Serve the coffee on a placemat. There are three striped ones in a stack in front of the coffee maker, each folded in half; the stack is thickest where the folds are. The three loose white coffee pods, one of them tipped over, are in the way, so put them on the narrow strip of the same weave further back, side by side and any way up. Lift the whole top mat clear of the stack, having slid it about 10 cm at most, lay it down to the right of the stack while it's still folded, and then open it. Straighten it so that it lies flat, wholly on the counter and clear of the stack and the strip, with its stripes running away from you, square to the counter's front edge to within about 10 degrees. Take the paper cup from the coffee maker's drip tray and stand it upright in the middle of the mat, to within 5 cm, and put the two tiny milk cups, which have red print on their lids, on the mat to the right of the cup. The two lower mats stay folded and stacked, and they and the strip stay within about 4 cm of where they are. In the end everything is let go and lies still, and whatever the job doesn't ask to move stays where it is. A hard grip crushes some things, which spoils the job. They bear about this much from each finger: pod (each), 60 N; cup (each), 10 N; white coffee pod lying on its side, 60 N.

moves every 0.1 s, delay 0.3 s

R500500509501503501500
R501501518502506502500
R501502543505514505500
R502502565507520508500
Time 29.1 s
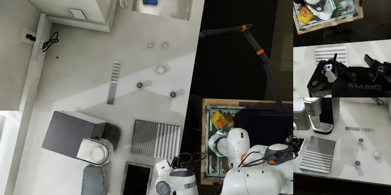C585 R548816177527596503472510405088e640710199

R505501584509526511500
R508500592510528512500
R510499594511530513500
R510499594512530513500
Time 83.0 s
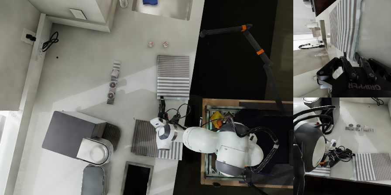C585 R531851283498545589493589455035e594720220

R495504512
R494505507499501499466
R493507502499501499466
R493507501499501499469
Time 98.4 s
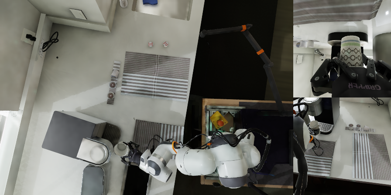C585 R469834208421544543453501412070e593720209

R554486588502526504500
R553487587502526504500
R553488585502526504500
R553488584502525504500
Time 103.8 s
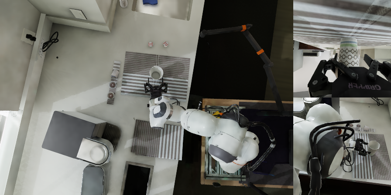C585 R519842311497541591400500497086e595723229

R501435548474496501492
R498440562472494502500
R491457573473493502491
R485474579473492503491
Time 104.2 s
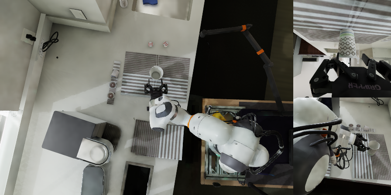C585 R520826313497556582400498498076e604717224

R480498583474492503493
R475517587473492503500
R472539586473492504489
R470553583472492504489
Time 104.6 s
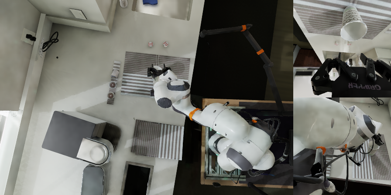C585 R522812334494577564400496496067e610717229

R472561572474493504492
R473562562476493504500
R475553548481494504500e478568562
R477544538484495504500e480562548
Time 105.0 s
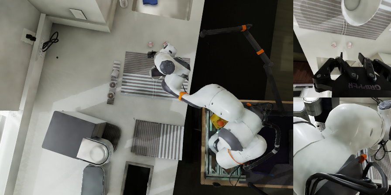C585 R520822355491591541401493492056e605727246

R480533528488496504500
R482526522491497503500
R485517515493498502500
R486511510495498502500
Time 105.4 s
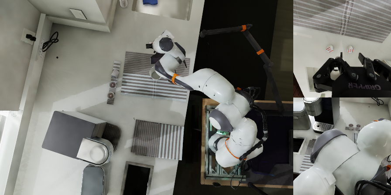C585 R517836366488596526401490490057e601741261

R487506506497498502500
R489504504497498502500
R490504502497498502500
R491505502497498502500
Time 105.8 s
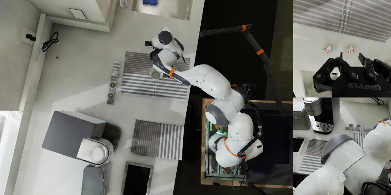C585 R516839369487597522401489490057e599747265

R492505503
R495503504
R497501503
R499499502
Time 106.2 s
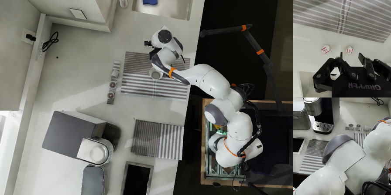C585 R514840368486597520401488488057e598749266

R500498501
R501498500
R501498499
R502499499
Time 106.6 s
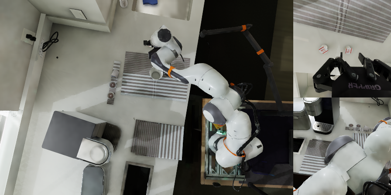C585 R513840370485597520402487488057e598751267

R502500498
R502500498
R502500498
R502500498
R502500498
R501506500
R499512502
R497524506
R494534510
R493537513
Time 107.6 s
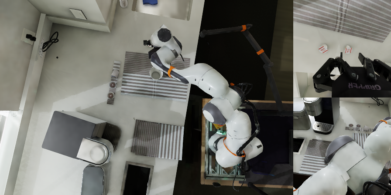C585 R513840369485597519402487488057e597751267

R491535517
R491527517503500501500
R491519517504500501500
R493510515504500501472
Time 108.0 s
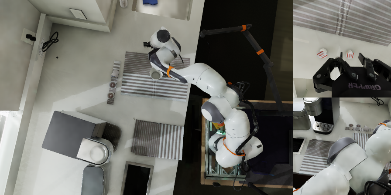C585 R513850369486598517401488489057e596755269

R494505514504500501472
R495502513504500500475
R496501512504500500485
R497501511504500500495
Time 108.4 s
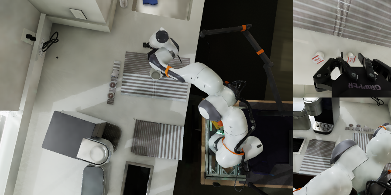C585 R512855370486598516401487489044e595759270

R497502510504500500500
R498494509503500500500
R498486507
R501471491501493500500
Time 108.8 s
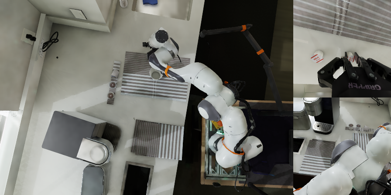C585 R511854371485597518401487488029e594760270

R504459475501486500500
R508464448500475499500
R514473424499466499500
R520491415498464499500
